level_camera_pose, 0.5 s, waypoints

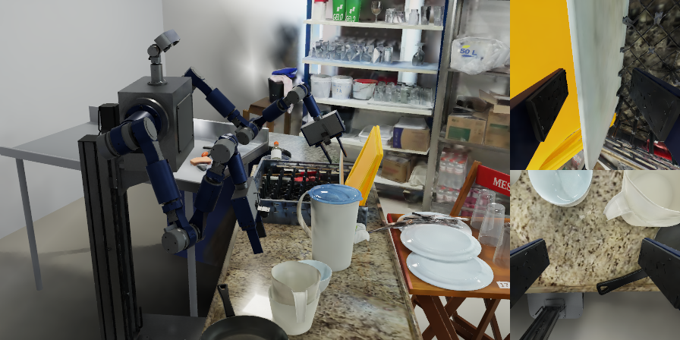R 13 723 1385, 28 96 -3, -12 1 -99, 86. L 328 686 2033, 47 88 -8, -86 47 17, 57. Camera 918, 0 34 94, 100 0 0
R503681596528596497488501401086 L582671758547588492414547517057

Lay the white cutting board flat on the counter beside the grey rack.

R504680596 L583673758525597496405525518000
